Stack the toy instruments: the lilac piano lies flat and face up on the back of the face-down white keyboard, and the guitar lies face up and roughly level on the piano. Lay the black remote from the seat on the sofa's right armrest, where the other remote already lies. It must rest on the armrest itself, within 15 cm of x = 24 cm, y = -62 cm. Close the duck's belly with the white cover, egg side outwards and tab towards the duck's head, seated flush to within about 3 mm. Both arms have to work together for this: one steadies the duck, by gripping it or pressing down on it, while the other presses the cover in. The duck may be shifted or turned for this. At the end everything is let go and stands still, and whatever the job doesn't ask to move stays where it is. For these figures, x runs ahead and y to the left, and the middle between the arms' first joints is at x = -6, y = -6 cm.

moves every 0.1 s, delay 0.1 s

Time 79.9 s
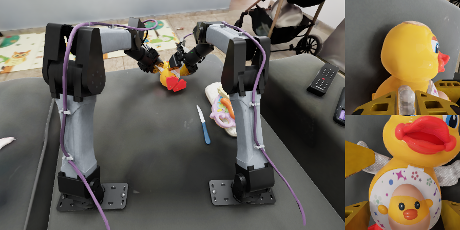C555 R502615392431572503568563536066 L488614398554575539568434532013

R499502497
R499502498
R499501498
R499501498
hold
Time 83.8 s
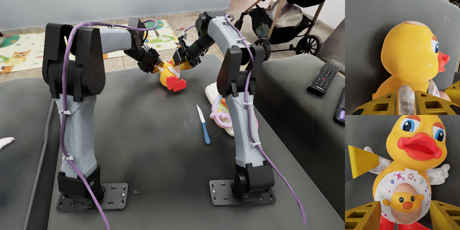C555 R506610395435576502570559539045 L488614398554575539568434532013

R496513490496500499500
R494507493
R497503497501500497500
R498502497500500496500
R498502497500500496500
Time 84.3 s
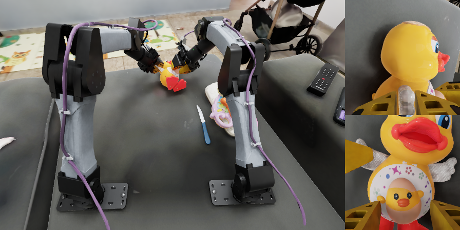C555 R505614393433574499569562537045 L488614398554575539568434532013

R498501497500500496500
R498501497500500496500
R498501497500500496500
R498501498500500496500
R498501497500500497500
R498501498
R498501498
R498502498
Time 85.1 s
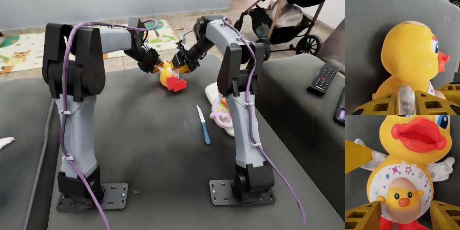C555 R505614393436577500571559537045 L488614398554575539568434532013

R498502498
R498502498
R499502498 L500500500500501500528
R499502498 L500500500500501500528
R499502498 L500500500500500500521
R501502499 L500499502
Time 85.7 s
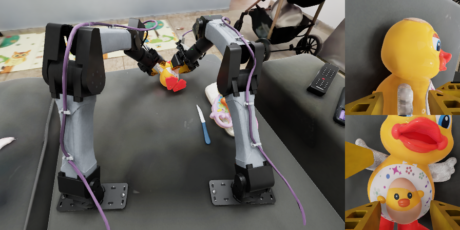C555 R503613392436577499571559538045 L488615397554575537568435533039

R504503500 L500498503
R505503501 L500498503
R518487501501501500500 L489484495
R531472502503501500500 L478469487
R541457501509501502500 L468457480
